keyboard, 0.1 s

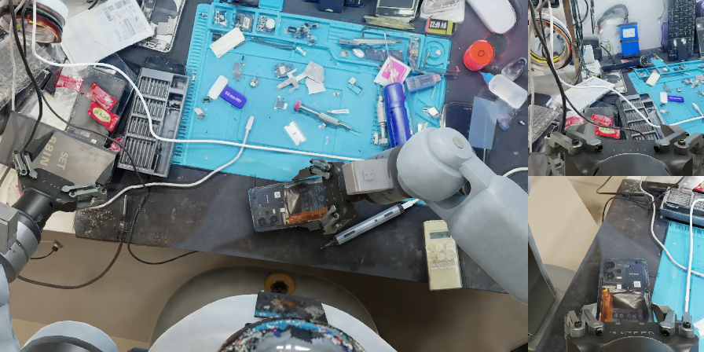R 59 1168 139, -57 81 -8, -16 -2 99, 75. L -276 1060 213, 32 58 75, 92 1 -40, 103. Camera 1203, 0 99 16, 100 0 0

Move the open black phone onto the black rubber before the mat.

R> a21 r1 s4 e2 x18
